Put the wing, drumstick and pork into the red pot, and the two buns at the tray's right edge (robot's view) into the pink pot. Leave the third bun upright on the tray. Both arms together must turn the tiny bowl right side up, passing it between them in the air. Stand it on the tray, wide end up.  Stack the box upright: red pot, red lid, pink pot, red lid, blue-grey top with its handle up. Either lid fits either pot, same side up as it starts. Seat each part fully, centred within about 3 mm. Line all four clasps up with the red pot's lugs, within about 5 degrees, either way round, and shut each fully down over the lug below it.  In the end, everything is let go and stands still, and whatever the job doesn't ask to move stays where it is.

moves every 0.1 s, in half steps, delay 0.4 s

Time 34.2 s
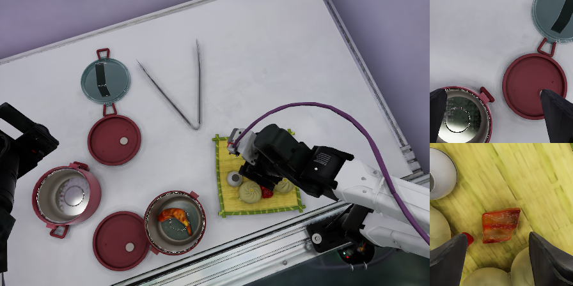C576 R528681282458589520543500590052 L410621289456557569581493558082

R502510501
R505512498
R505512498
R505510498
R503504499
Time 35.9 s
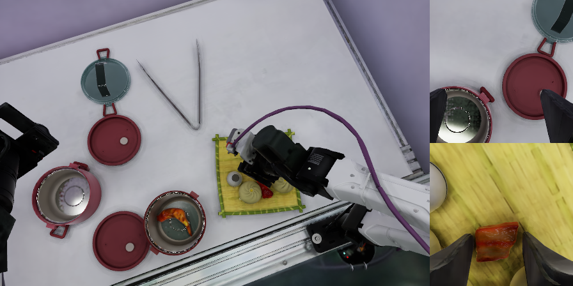C576 R527685283457588521544500590041 L410621289456557569581493558082

hold
hold
hold
R501500498498500499480
R502500501498500499480
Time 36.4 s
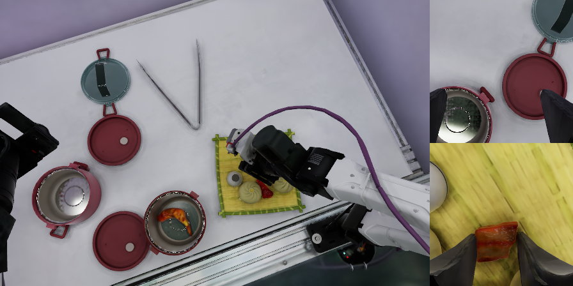C576 R527685283457588521544500590033 L410621289456557569581493558082

R502500501498500499481
R501500498500500500481
R501500498500498500481
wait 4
R501468498
R501436498
R486400491501500498490
R463368489
R430352469503498503490
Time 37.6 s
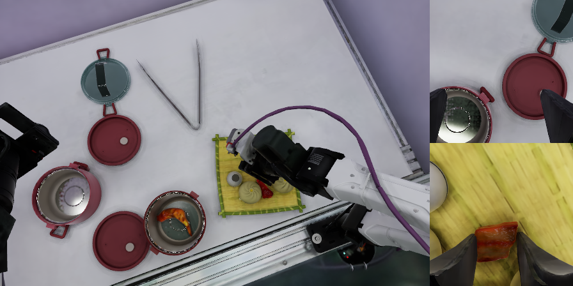C576 R527685283458588521544500590032 L410621289456557569581493558082

R415354445499498497490
R398372422494502492490
R389396412492504487490
R382430406491508482490
R379444405493510483490
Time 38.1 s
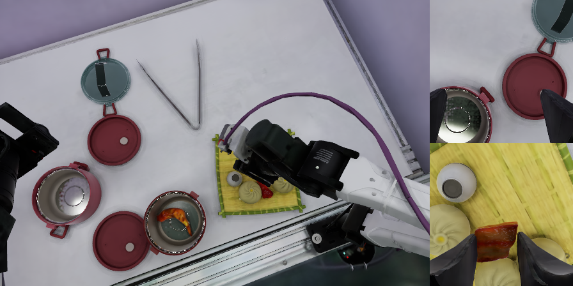C576 R521666280458589519541500591032 L410621289456557569581493558082

R372470405495510485490
R368488405496510488490
R390522421497510490490
R410544437499510491490
R452534466501510496490
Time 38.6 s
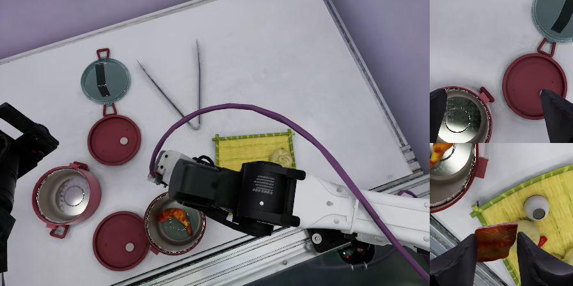C576 R495648261464592512535502594032 L410621289456557569581493558082

R472510488503510503490
R483486500503508510490
R482476504504506512490
R482478502504504512490
R482476502504504512490
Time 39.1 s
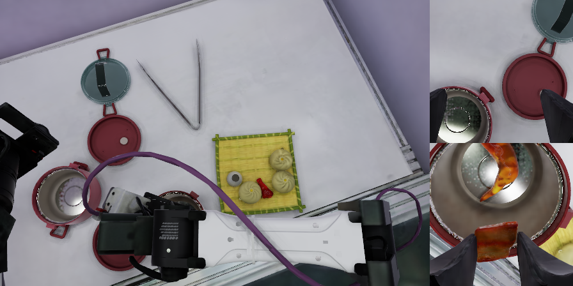C576 R478656246474596509536501593032 L410621289456557569581493558082

R482478502502502511490
R483480500502502511490
R488482498501500509490
R492488497500500506490
R496488499
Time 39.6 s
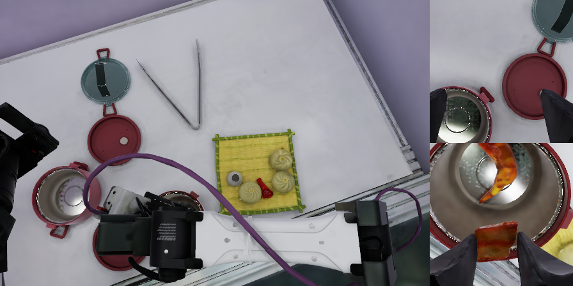C576 R478656247474596511538500593032 L410621289456557569581493558082

R498490499
R498490499
R500492500
hold
hold
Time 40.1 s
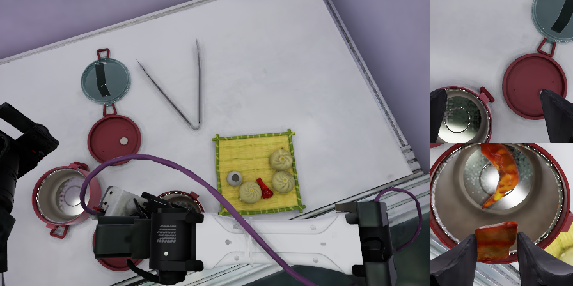C576 R476655247472595512539500592032 L410621289456557569581493558082

hold
R502504501
R502504501
R502504501
hold
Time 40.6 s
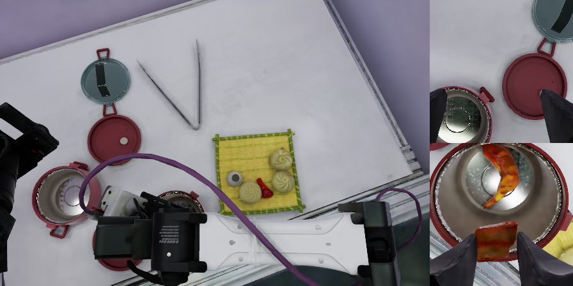C576 R476653247470595512539501592032 L410621289456557569581493558082

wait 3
R500526500
R498550499
R498570499
R500580500
R496578501
R492576499
R494576500
R494576500
R494572500
R496568501
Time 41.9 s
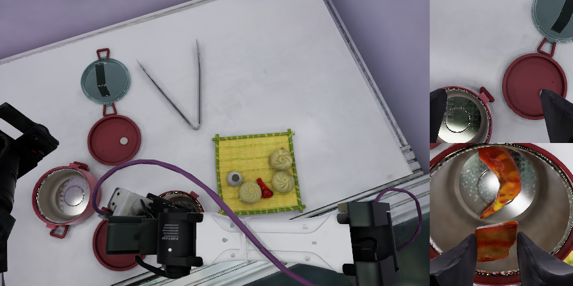C576 R477664247471595512538500592032 L410621289456557569581493558082

R496556501
R500548500
R504542501500500494490
R508542501501500492490
R512544502500500489490
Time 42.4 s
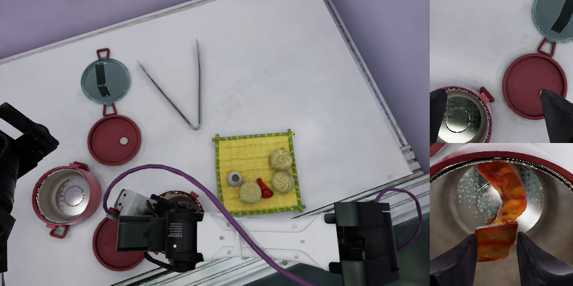C576 R475672247468594512539502592032 L410621289456557569581493558082

R515544501500500489490
R515540501500500489514
R511528500501498492514
R503510499501500498513
hold
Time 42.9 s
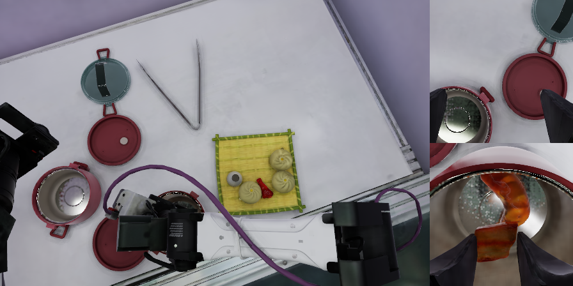C576 R474673247466593512538503592032 L410621289456557569581493558082

R497496501
R499496502
R501496503
R502496501
R502496501
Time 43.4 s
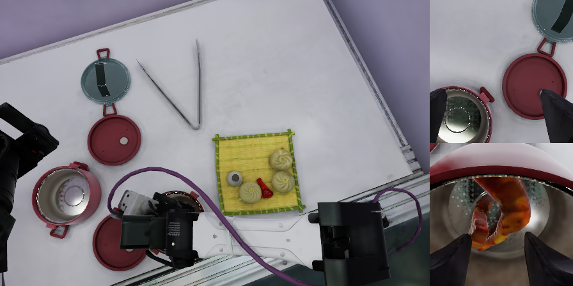C576 R476678247470595511539501592045 L410621289456557569581493558082

R500496500
R499494502
R497494501
R499494502
R497494501
R497494501
R499494502
R498494499
R499494502
R498494499
R499496502
R497460501
R499424502
R497384501
R497356501
R526344505500504500500
R556350511501510496500
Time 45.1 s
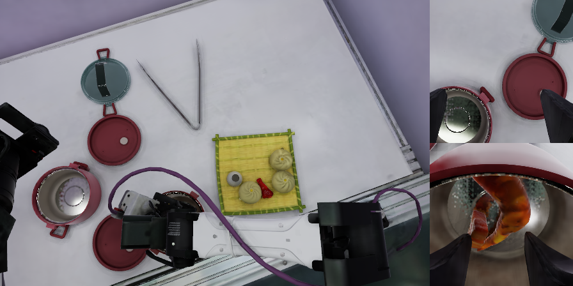C576 R476678247471595511539501592045 L410621289456557569581493558082

R600366518503520492500
R626376523505528493500
R655416529506538496507
R673454537507544498507
R684518539506548496508
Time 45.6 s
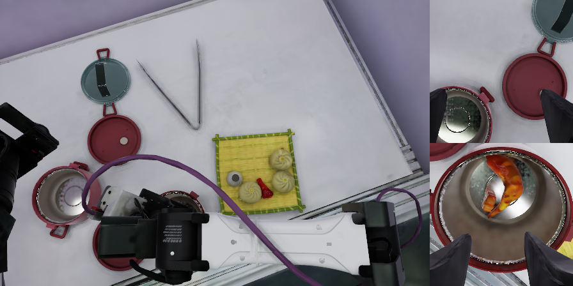C576 R475652247466593512539503592045 L410621289456557569581493558082

R671554538507548498500
R646586532508546503505
R625600531507546509500
R605610528508544513500
R596614529509542516500
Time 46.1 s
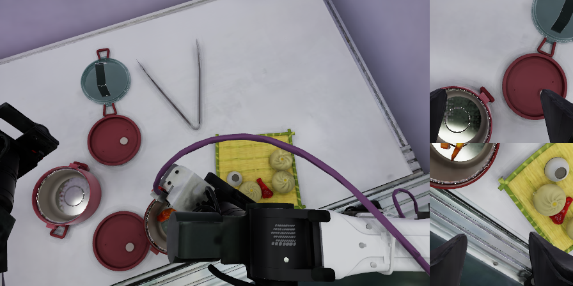C576 R505638252468592522557501582053 L410621288456557569581493558082

R572602525507538515500
R556590522508532513500
R521552518507524511500
R502528513504514506500
R490508509503510503500
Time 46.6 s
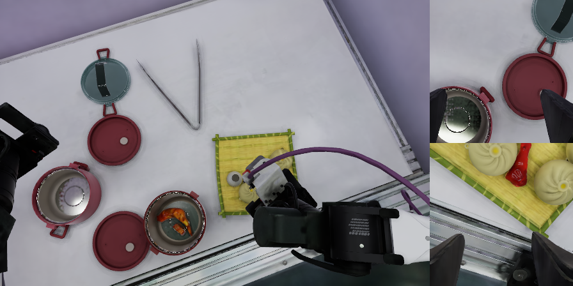C576 R535658256473591532575499566057 L410621288456557569581493558082

R491506507504506501500
R495508507503506499500
R498508506
R501510504
R503508503
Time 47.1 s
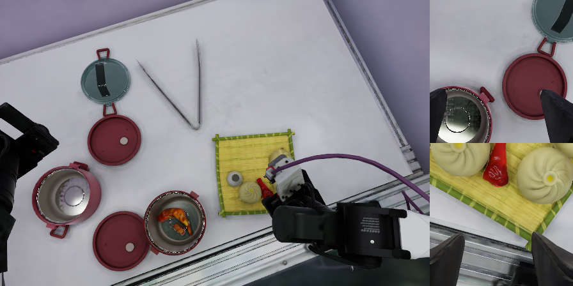C576 R540666258471588536581503558057 L410621288456557569581493558082

R503506503
R504504501
hold
hold
hold
